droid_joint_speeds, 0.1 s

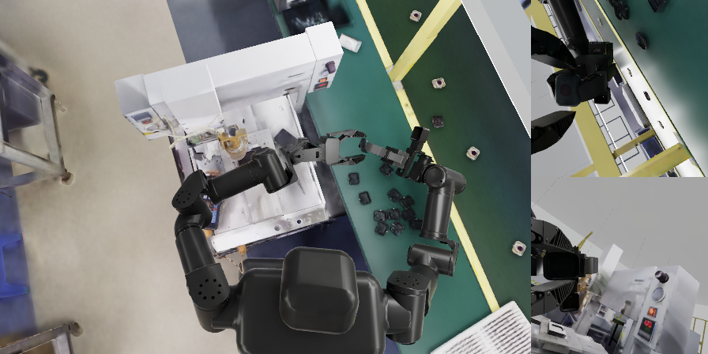R joints -24 -32 -2 -75 -66 72 75, 470 -205 189, 21 91 37, 46 25 -85, 37. L joints -60 25 -70 -98 -153 -9 22, 468 -199 191, 18 -97 -19, 87 7 48, 60. Camera 139 101 1267, 20 1 -98, 3 -100 -1

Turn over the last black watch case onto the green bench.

[-0.02, -0.03, 0.00, 0.02, 0.00, 0.01, 0.03, 1.00, 0.00, -0.01, 0.00, 0.01, 0.00, 0.01, 0.00, 0.36]
